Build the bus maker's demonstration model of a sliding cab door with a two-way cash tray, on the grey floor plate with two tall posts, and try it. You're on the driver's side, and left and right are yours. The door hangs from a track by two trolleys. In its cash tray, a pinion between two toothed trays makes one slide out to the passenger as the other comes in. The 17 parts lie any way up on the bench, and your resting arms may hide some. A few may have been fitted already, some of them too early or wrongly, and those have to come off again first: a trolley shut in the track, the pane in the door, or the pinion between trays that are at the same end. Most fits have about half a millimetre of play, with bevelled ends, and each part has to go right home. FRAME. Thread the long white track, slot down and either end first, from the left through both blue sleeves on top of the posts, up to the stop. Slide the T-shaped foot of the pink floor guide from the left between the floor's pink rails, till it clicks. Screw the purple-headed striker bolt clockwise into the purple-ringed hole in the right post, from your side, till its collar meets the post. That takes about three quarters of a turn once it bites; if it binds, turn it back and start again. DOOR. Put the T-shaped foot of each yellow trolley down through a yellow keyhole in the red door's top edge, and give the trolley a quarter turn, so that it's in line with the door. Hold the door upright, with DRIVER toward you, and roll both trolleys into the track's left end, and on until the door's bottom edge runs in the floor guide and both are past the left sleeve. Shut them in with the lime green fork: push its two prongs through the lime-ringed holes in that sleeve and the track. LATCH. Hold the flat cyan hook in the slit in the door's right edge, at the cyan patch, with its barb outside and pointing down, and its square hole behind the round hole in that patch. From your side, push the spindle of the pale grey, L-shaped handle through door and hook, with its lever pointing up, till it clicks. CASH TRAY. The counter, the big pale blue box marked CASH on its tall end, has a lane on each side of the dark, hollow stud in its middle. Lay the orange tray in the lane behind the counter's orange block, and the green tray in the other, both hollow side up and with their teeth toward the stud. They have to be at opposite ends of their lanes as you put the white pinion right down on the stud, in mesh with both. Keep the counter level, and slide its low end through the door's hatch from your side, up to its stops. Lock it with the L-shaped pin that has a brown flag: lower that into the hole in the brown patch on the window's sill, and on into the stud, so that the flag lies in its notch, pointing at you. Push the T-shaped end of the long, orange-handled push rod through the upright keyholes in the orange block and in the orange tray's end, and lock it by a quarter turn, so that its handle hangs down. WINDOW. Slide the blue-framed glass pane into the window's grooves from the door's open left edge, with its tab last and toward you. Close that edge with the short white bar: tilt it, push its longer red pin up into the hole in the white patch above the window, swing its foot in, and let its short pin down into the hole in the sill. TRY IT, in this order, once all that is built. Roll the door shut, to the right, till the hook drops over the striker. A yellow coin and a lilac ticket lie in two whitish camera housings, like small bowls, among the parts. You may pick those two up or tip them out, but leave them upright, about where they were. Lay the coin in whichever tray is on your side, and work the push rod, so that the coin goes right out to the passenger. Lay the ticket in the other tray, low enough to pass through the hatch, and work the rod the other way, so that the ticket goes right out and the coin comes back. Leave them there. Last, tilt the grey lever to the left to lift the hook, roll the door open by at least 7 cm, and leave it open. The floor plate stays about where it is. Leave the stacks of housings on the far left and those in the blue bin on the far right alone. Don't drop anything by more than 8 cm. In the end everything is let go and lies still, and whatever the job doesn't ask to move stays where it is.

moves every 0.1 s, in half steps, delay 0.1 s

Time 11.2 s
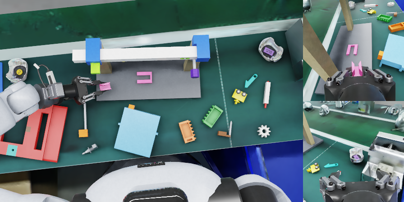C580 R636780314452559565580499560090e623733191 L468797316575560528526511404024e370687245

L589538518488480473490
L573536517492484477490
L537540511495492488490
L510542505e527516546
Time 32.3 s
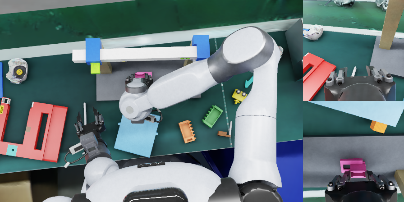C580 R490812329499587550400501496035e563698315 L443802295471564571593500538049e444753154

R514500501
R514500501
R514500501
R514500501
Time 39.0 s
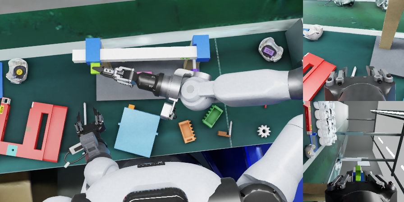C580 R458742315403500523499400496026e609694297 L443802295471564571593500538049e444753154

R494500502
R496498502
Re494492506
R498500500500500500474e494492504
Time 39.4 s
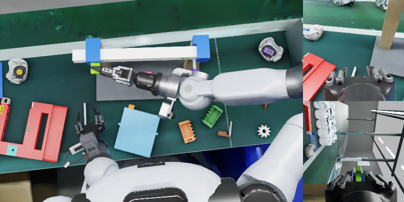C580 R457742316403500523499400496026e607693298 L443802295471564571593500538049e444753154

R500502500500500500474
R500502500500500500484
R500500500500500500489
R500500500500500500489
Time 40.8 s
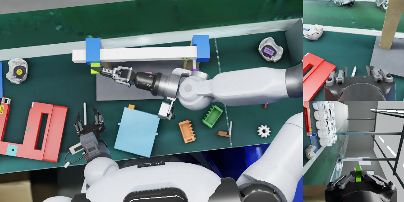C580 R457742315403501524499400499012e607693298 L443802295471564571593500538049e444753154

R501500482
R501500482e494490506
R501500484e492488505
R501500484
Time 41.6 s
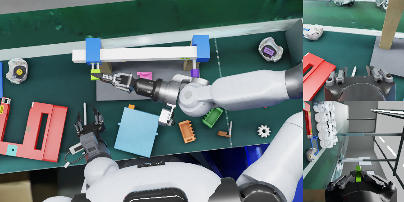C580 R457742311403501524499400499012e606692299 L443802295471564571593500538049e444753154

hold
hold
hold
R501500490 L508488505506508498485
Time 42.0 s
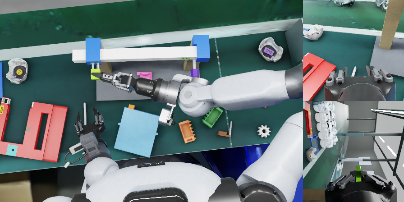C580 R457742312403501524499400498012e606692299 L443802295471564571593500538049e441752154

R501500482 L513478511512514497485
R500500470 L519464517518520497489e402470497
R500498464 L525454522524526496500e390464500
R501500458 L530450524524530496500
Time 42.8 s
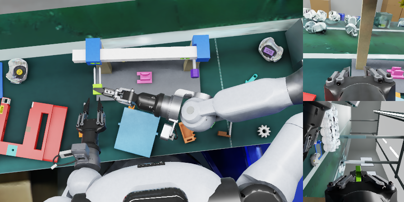C580 R461745299403507525493400499012e609690296 L454785304504538592599487501034e413740155

R570566451497500462490 L526452524526530496500
R581570460497502460490 L526452524526530496500
R583574462497500460490 L524454526526530498500
R588572476499500462490 L524450528528530498500
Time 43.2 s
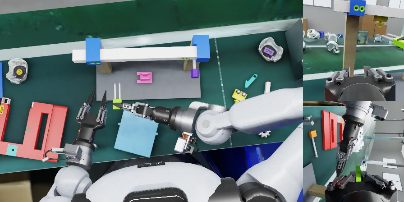C580 R476761291410535525464407500012e616682289 L461774309526519595596486476034e403737160

R591572484498502466490e548474443 L522452528528528496500
R594570497498502468490e550482437 L522452526526528496500
R594568503496502470490 L522454528526528498500
R591564512498502474490 L522452528526528498500
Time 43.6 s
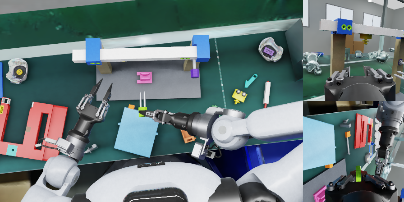C580 R493774289419554524445416501012e624677280 L466765313544502590589489456034e396738167

R593566518500502474490 L522454528524528496500
R597566525500502474490 L524456526524526496500
R595562525500502476490e523490455 L524456526526526496500
R596562529500504476490e521494461 L517468519518520497500
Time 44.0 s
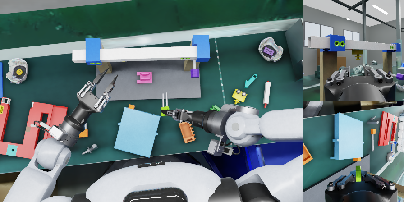C580 R514788292432569524429429502012e628672271 L473754318563482576576497435034e392743178

R596560531498504476490 L507482517510510499500
R596560537498502474490 L504492506504504500500
R597560541500502474490
R599558545500500470490
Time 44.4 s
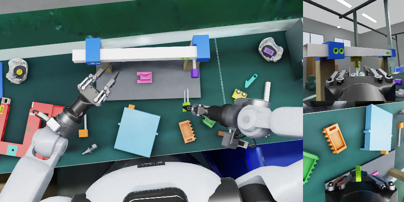C580 R532800298445580524418443504012e629670269 L474752320566479572573500432034e391746183

R601556549498500466490 Le508508497
R598548561501502462490e474486534 Le508508497
R593542569501502460490e467488544
R583532576499500458490
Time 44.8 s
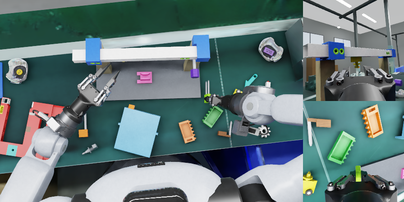C580 R553811309469592524406467505012e623666276 L474751320566479572573500432034e392746183

R578526588499500454490
R561516578499500460490
R548512565500500468490
R533508544499500480490
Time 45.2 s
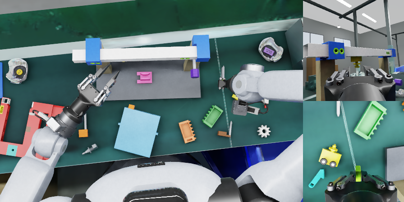C580 R567815323496597523400495506012e613664287 L474752320566479572573500432034e392746183

R520506529499500488490
R509504515500500494490
R502502506
hold
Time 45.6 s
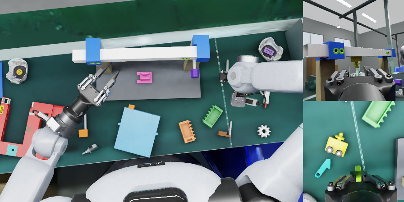C580 R569816327501597522400500506012e608664291 L474752320566479572573500432034e392746183

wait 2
R500502500500500498504 L511496511
R500504500 L521494519
L523488522502500498500
R502504502 L519490517
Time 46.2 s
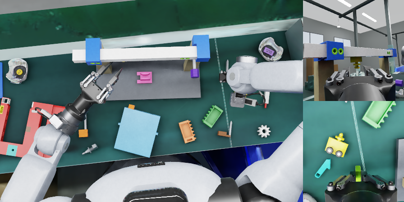C580 R569816327502597522400501506012e608664292 L476751322566479572573500432034e394749185

R500504502 L515496515
R500504502 L509500513
R498504502 L507500511
R500504502 L507498511
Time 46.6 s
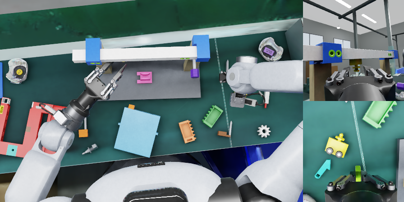C580 R569817327502597522400501506012e608665292 L479750325566478572573500432034e395752187

R500504502 L509498511
R500504502 L507498509
L506500506
L504502506
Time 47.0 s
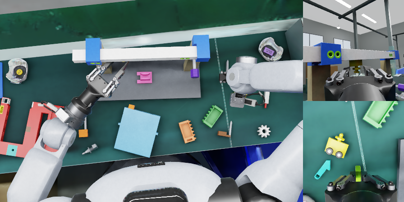C580 R569818327502597522400501506012e607665293 L480749326566478572573500432034e396753189

L502502504
hold
L500502502500500500494
L500502502500500500494
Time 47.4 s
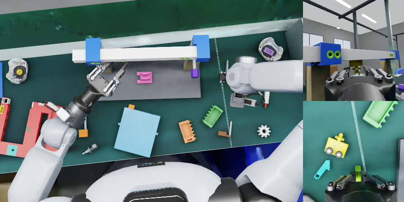C580 R569818327502597522400501506012e607665293 L481749327566478572573500432033e396753189

L500502502500500500488
L500500502500500500488
L500500500500500500488
L500500500500500500488
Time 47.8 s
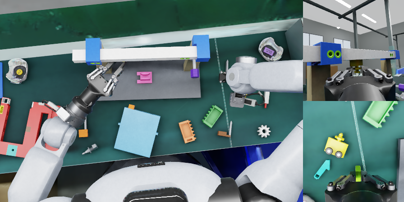C580 R569818327502597523400501506012e607665293 L481749327566478572573500432021e396753189

L500500500500500500489
L500500500500500500494
L500500500500500500494
L500500500500500500494
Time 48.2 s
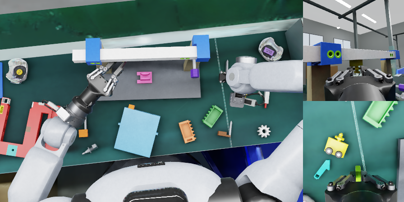C580 R569818327502597523400501506012e607665293 L481749327566478572573500432020e396753189

L500500500500500500504
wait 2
R500500500502502500514
R500500500502502500514
R500500496498500500511
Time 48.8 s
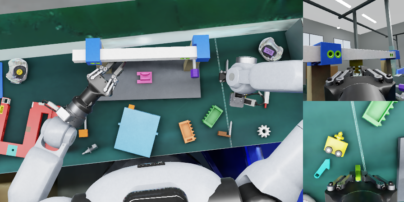C580 R569818328502597524400501506022e607665293 L481749327566478572573500432020e396753189

hold
hold
hold
hold
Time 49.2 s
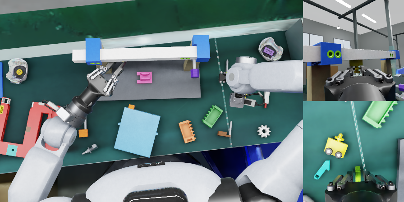C580 R569818327502597523400501506024e608665292 L481749327566478572573500432020e396753189

R500480496 L492500499
R501460492 L484498499
R497450486 L472498500
R499452484 L468500500
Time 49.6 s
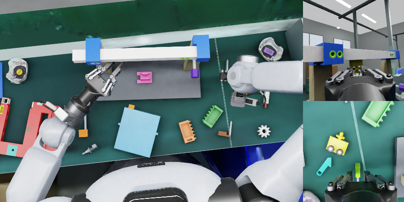C580 R569811327502597523400501507024e609661289 L478749327567478571573500432020e395752189

R499470488 L478500500
R499490492 L478500500
R501502492 L472498498
R500502494 L478500500
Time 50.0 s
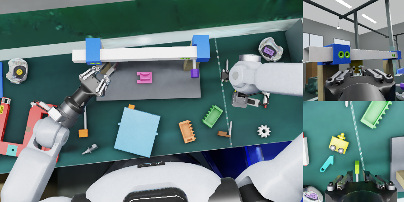C580 R569807326502597523400501506024e610658286 L473749327567478571573500432020e393750188

R500502494 L480500501
R500502494 L478500498
R502502496 L476500500
L486500501
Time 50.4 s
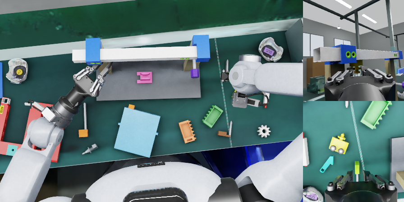C580 R569807325502597523400501506024e610658286 L470749327567478571573500432020e391748188

L488498499
L486498499
L484500499
L486500501
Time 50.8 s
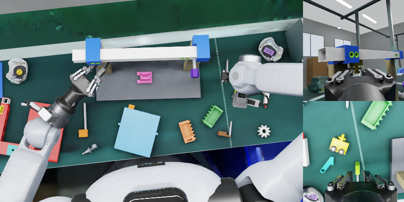C580 R569807325502597523400501506024e610658286 L468749326567478572573500432020e390747187

L486500501
L490498499
L494498500
hold
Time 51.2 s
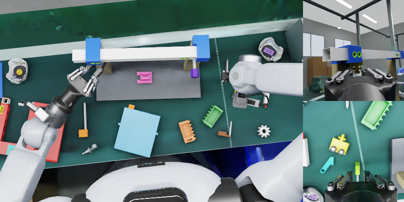C580 R569807325502597523400501506024e610658286 L466749327566479572573500432020e390746187

hold
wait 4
L488500499
L476500498
L460502499
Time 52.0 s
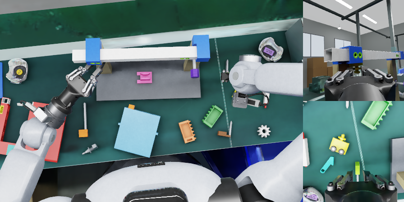C580 R569807325502597523400501506024e610658286 L464749326566478571573500432020e389745187

L452502501
L448504500
L448504500
L446504500
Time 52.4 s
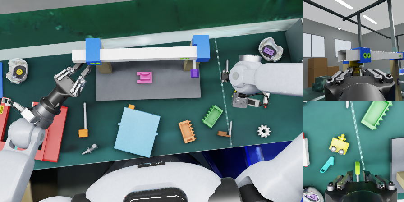C580 R569807325502597523400501506024e610658286 L456749326567478571573500432020e386741186

L446502500
L450504499e503498490
L458504499e509506491
L466502502
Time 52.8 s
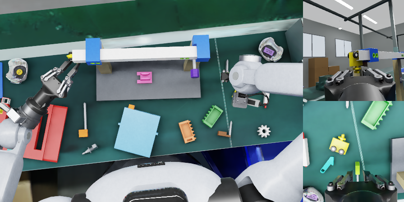C580 R569807325502597523400501506024e610658286 L445749325567478571573500432020e385739185

L480502501
L484504501
L482502499
L482502501e508508497
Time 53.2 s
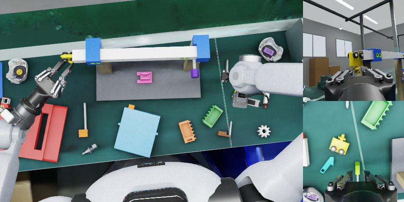C580 R569807325502597523400501506024e610658286 L441749325567478571573500432020e385739184

L484502501e510512497
L484502501
L484502501
L486504501
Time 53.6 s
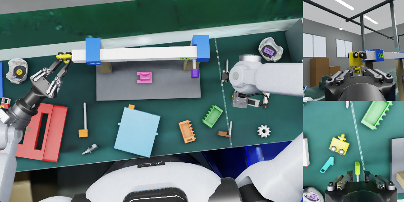C580 R569807325502597523400501506024e610658286 L439749325567478571573500432020e386739184

L490502501
L494500502
hold
hold
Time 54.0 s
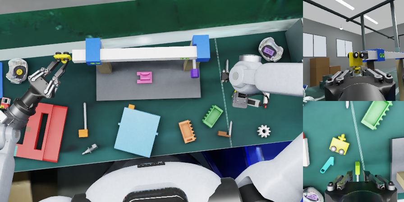C580 R569807325502597523400501506024e611658286 L438749325566478572573500432020e386739184

hold
R491482483496506504535 L497502486
R482466469491512507535 L496502472
R467444454489518511525 L509502455498506502500
R462432443485522515507 L520500445498510502500
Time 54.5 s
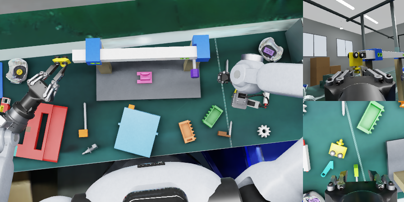C580 R566802319500599517401497515058e614655281 L437750320567479571572500431020e386737180

R454424441483522517500 L542502445496516506500e504482472
R454422443485522515500 L562506448491522507500e499484484
R448420442485522515500 L580504451491530509500
R442420442485522515500e528490444 L591506454489534513500
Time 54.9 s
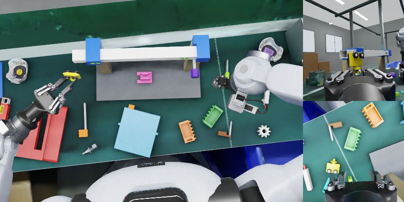C580 R559788308492599506406490531059e619650271 L446750311576485563563499423020e385733178

R435420449485520513500e521492453 L597508455489534513500
R429420451487520513500 L599506455489536511500
R431424457489518513500 L597508455489536511500
R431428459489516513500 L593506456491534511500
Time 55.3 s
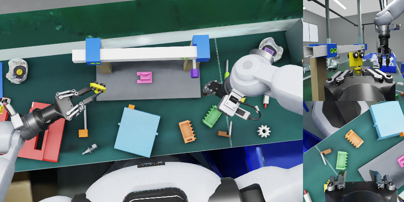C580 R546773297482598497413486548059e622648262 L465753302590497543543497410020e379728184

R430432463489514511500 L591506458491532511500
R432434465489514509500 L589506458491532511500
R430434467491514507500 L589504458491532509500
R428436469491512507500 L587502460491532509500
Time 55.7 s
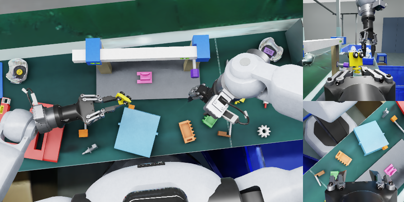C580 R532759290473596491422484560059e621644260 L482755294597507522522492403020e377730194

R426440475491510507500 L577502465493528508500
R423444481491510507500e473480520 L564500472496524506500
R418452496496510506500e459478535 L537500485498512504500
R414460504496506504500 L514496495
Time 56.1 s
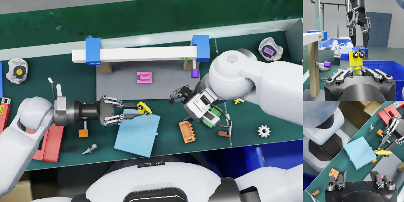C580 R514746285466593487430484569059e614638264 L497756287599513503505488401020e379738204

R425476515
R438488524
R459494517
R473496512
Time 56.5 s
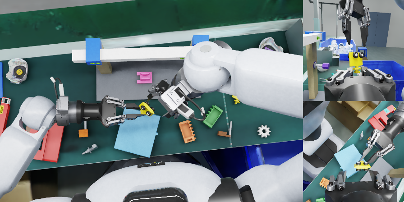C580 R501743288465593486430484570059e604634271 L497756287599514503505488401020e379738205

R488498505
R496500502
hold
hold
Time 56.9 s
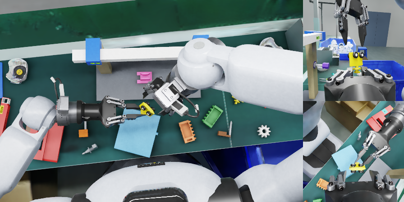C580 R500743289465593486430484570059e601633273 L497756287599514503505488401020e379738205

R492516495
R486530493
R491532489
R493526489
R495522492
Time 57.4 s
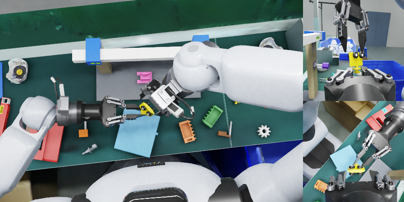C580 R497748289465593487431484570059e599634276 L497756287599514503505488401020e379738205

R497520492
R499512492
R499510492
R498512494
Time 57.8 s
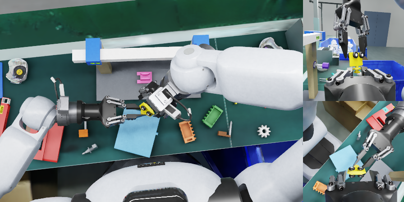C580 R496750288465593487431484570059e597634278 L497756287599514503505488401020e379738205

R498514494
R498512494
R498510494
R500510494
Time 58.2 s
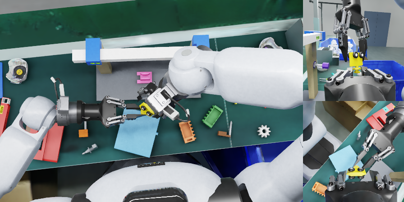C580 R496752288465593487430484570059e596635280 L497756287599514503505488401020e379738205

R500506494
R502504494
R502502494500500498460
R502502496500500498460
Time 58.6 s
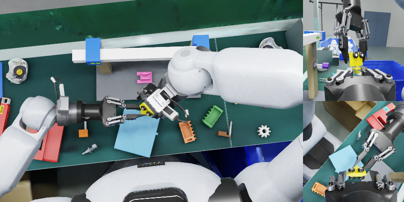C580 R496753287465593486430484570054e595635280 L497756287599514503505488401020e379738205

R498500496500500500460
R498500498500500500460
R498500498500500500460
R498500500500500500460
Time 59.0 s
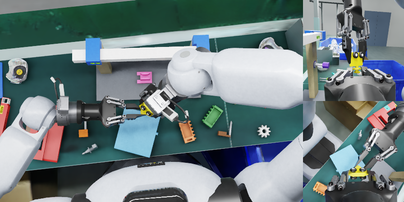C580 R496753287466593486430485570045e595635280 L497756287599514503505488401020e379738205

hold
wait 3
L500498500500502500515
L500498500500502500515
L500498502500500498512
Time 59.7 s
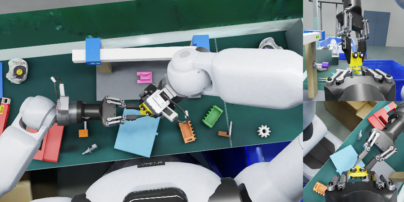C580 R496753287466593487431484570045e595634280 L497756287599514502504488401030e379738205

hold
hold
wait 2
L486498501
L472496500
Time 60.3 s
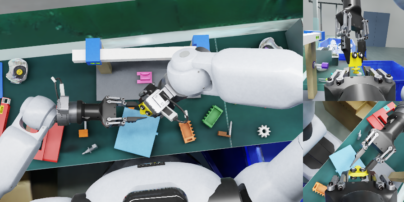C580 R495753287466593487431485570045e595634280 L496756287599513503504488401034e378737204

L454494499
L446496498
L439500506497498508500
L439502510497498512500
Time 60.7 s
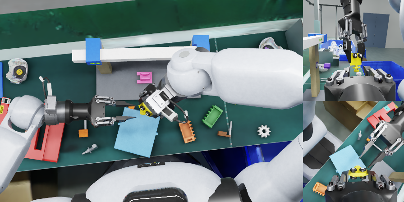C580 R496753287466593486430485570045e595634280 L486753287599514503505488401034e375730203

L432504525494496522523
L429506537492494530523
L421508545491490537516
L417512544491486543500
